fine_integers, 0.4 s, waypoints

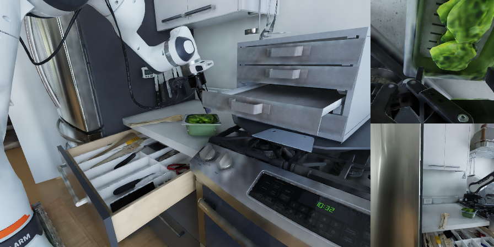R 701 7 106, 20 -21 -96, 68 73 -2, 82. Camera 60 -500 339, 66 67 -33, 69 -72 -7
70085,743,10631,10533,26715,-1797,8182

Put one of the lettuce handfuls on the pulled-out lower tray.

70507,1147,7408,10277,26719,-1667,8211
